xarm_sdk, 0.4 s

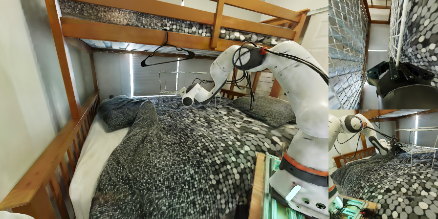R 745 -411 251, 47 -88 -4, -2 3 -100, 6. Camera 169 634 509, 60 -72 -35, -76 -65 3
arm.set_servo_cartesian([745.0, -410.9, 251.0, -92.1, -0.2, -151.8])
arm.set_gripper_position(63)

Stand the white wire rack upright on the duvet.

arm.set_servo_cartesian([820.8, -431.3, 211.9, -93.4, -0.9, -144.4])
arm.set_gripper_position(0)
